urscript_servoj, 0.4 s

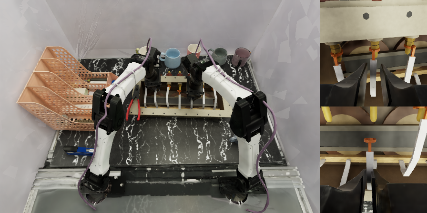R joints 26 122 111 -65 6 30, 392 -106 106, 25 1 -97, -6 -100 -3, 10. L joints -24 132 123 -57 1 -23, 462 73 101, 37 -18 -91, -5 -98 18, 19. Camera -94 31 847, 51 2 -86, 1 -100 -2
servoj([0.4562, 2.1343, 1.9286, -1.1362, 0.0978, 0.5270]) # right
rq_move(228) # right
servoj([-0.4201, 2.3103, 2.1529, -1.0006, 0.0174, -0.4079]) # left
rq_move(202) # left

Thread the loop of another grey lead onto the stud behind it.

servoj([0.4370, 2.2578, 2.1264, -1.3961, 0.0173, 0.4990]) # right
rq_move(255) # right
servoj([-0.4245, 2.2948, 2.1568, -1.0288, 0.0097, -0.4008]) # left
rq_move(190) # left
